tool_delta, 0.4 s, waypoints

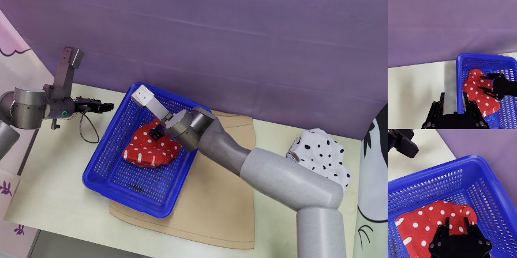R -110 996 391, -37 86 36, 69 -1 72, 33. L -256 906 424, 42 81 40, 89 -28 -37, 40. Camera 1063, 0 93 36, 100 0 0

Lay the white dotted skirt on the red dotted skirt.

R499498500501500499507 L498500501500500500501
